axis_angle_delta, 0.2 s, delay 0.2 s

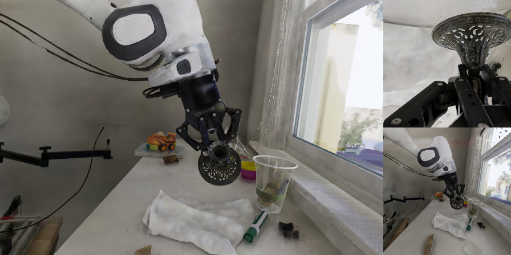R 508 -158 118, 36 -8 -93, 91 -18 37, 23. Camera 317 -586 240, 28 95 -14, 96 -27 8

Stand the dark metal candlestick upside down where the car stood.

position: -0.4 5.3 -0.4; rotation: 0.91 -0.13 -0.40 22.4; gripper: 0.0
